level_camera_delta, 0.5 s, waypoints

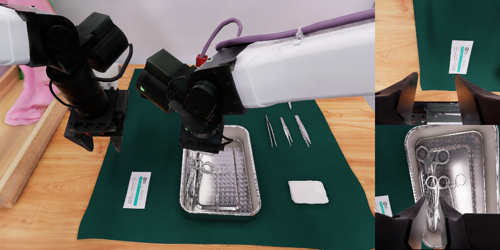R 23 389 334, 7 78 62, 98 5 -18, 19. L -172 377 327, 0 95 30, 100 1 -3, 56. Camera 494, -1 70 71, 100 1 0

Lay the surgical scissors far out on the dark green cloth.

R501531492499507492499
